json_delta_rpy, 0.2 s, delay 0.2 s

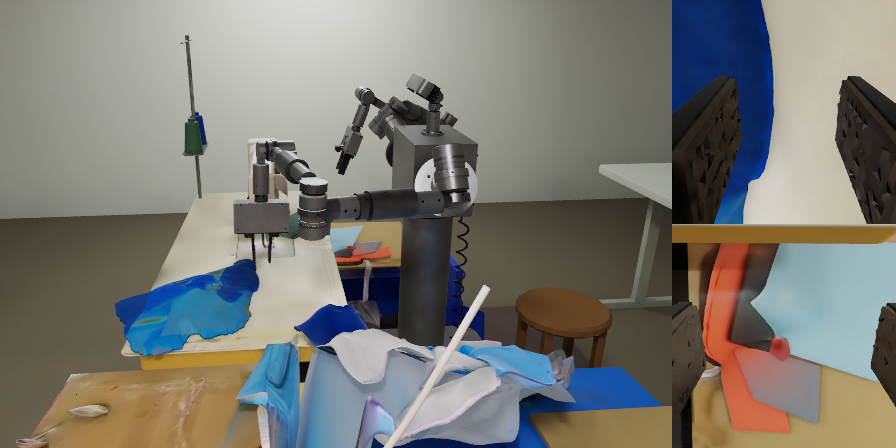R 170 -531 356, 35 0 -94, 0 -100 0, 61. L 473 195 302, 3 6 -100, -100 -6 -4, 34. Camera 429 1714 951, -10 -93 -34, -99 11 0

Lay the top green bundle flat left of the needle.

{"right": {"grip": 0.77}, "left": {"position": {"x": -17.3, "y": -4.4, "z": 10.9}, "rotation": {"roll": 1.9, "pitch": -2.6, "yaw": -7.0}}}
